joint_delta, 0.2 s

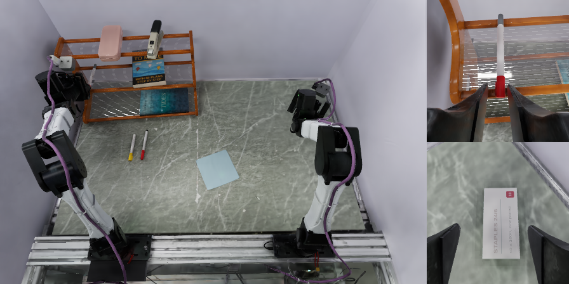R joints -3 118 69 21 27 14, 530 -403 78, 76 -50 -42, -55 -84 0, 83. L joints 24 116 88 7 22 9, 559 485 191, 94 0 -33, 0 -100 -1, 28. Camera -135 4 952, 50 -1 -86, -1 -100 1

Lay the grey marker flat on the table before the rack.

R500500500500500500501 L496524525487506502501
